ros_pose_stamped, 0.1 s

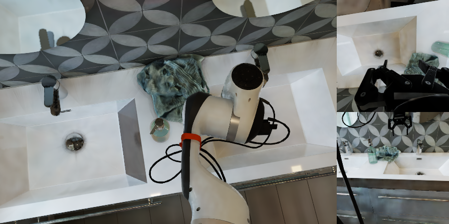R 575 -89 331, -1 -6 -100, -16 99 -6, 88. Camera 294 74 1375, 25 3 -97, 12 -99 0
pose: {position: {x: 0.5747, y: -0.0885, z: 0.3312}, orientation: {x: 0.081, y: -0.996, z: 0.030, w: 0.008}}
gripper: {position: 0.0880}

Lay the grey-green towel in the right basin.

pose: {position: {x: 0.6686, y: -0.0107, z: 0.3062}, orientation: {x: 0.176, y: -0.984, z: 0.004, w: -0.028}}
